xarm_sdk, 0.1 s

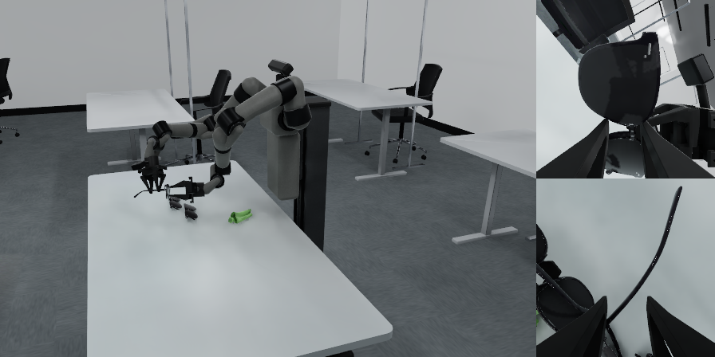R 554 -67 146, 2 51 -86, 78 -55 -30, 35. L 501 0 158, 98 -18 -1, -7 -44 89, 28. Base. Camera 689 1755 840, -30 -89 -34, -95 32 0
right.set_servo_cartesian([553.6, -66.6, 145.6, -160.6, -24.1, 46.7])
right.set_gripper_position(332)
left.set_servo_cartesian([501.3, 0.4, 157.7, 90.6, -26.5, 79.3])
left.set_gripper_position(264)
base.move(0.0, 0.0, 0.0)

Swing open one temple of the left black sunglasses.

right.set_servo_cartesian([558.3, -68.9, 144.7, -159.5, -23.2, 43.1])
right.set_gripper_position(334)
left.set_servo_cartesian([501.3, 0.3, 158.0, 90.5, -26.6, 79.3])
left.set_gripper_position(220)
base.move(-0.2, 0.1, 0.0)
